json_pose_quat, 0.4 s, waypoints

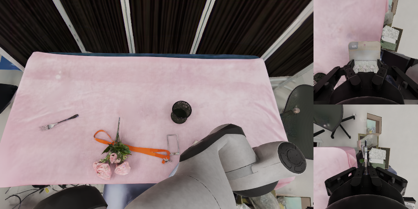R 195 -598 97, 0 1 -100, -100 -6 0, 8. L 336 -308 109, -3 -1 -100, -98 -20 3, 75. Camera 290 2 829, 38 1 -93, 7 -100 1
{"right": {"position": [0.195, -0.598, 0.097], "rotation": [0.003, -0.727, 0.687, 0.001], "gripper": 0.008}, "left": {"position": [0.336, -0.308, 0.109], "rotation": [0.014, 0.775, -0.632, -0.005], "gripper": 0.075}}

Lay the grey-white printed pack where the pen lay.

{"right": {"rotation": [0.003, -0.727, 0.687, 0.000], "gripper": 0.000}, "left": {"position": [0.335, -0.420, 0.053], "rotation": [0.000, 0.729, -0.685, -0.001], "gripper": 0.064}}
